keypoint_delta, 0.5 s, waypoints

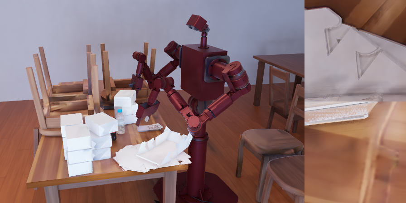R -138 736 2170, -23 97 -10, -35 2 94, 74. L -59 728 1644, -33 91 26, 62 1 78, 74. Camera 903, 0 34 94, 100 0 0

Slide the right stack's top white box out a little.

R500500500500500500500500500 L457494665489506491440429593
